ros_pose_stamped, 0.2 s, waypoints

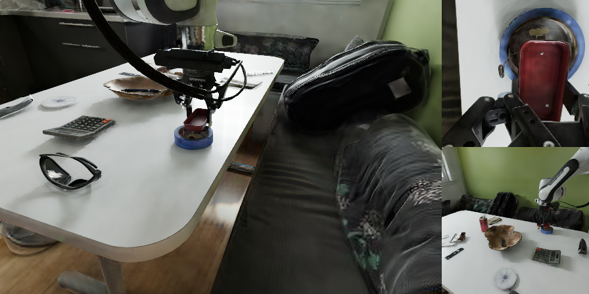R 696 -74 50, 1 0 -100, -44 90 -1, 50. Camera 269 -507 322, 66 55 -51, 66 -75 4
pose: {position: {x: 0.6956, y: -0.0742, z: 0.0498}, orientation: {x: -0.225, y: 0.974, z: -0.003, w: 0.006}}
gripper: {position: 0.0504}

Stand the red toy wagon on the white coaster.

pose: {position: {x: 0.6706, y: -0.0124, z: 0.1111}, orientation: {x: -0.228, y: 0.974, z: 0.000, w: -0.002}}
gripper: {position: 0.0112}
